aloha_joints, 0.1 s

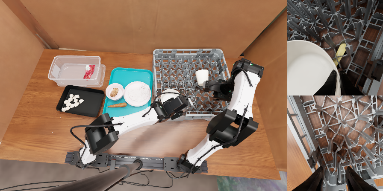R joints -26 116 113 -90 -3 -103, 344 -407 190, -1 3 -100, 98 -20 -1, 28. L joints -60 120 92 -22 -9 6, 299 -215 133, 45 -48 -76, -85 -50 -19, 7. Camera 35 -36 872, 40 2 -92, 6 -100 1
[-1.051, 2.089, 1.606, -0.388, -0.164, 0.109, 0.07, -0.450, 2.023, 1.977, -1.572, -0.044, -1.803, 0.30]

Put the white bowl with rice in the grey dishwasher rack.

[-1.051, 2.096, 1.615, -0.400, -0.151, 0.103, 0.00, -0.451, 2.023, 1.977, -1.572, -0.044, -1.803, 0.29]
